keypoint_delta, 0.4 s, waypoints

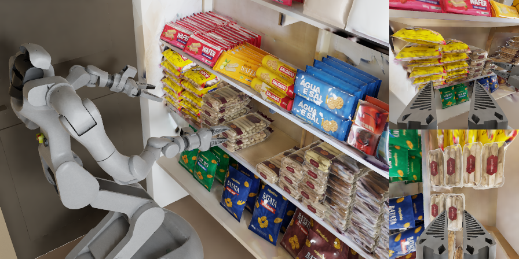R 143 1217 1743, 78 22 59, 17 -98 13, 47. L -185 1119 1947, 84 45 30, 33 0 -94, 119. Base. Camera 1308, 0 56 83, 100 0 0

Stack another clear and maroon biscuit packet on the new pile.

R500499501496511500500490503 L500500500500500500500500500
